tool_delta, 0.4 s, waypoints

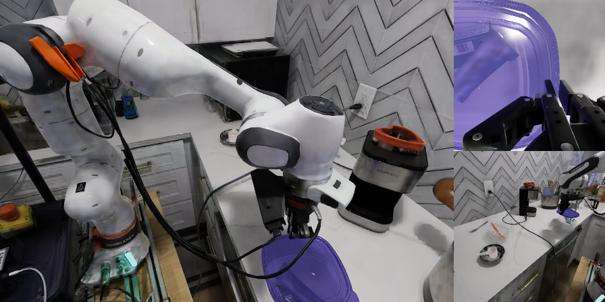R 154 487 338, 1 100 1, -9 -1 100, 13. Camera 592, -1 57 82, 100 2 0

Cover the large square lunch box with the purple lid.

R506467526501503487487
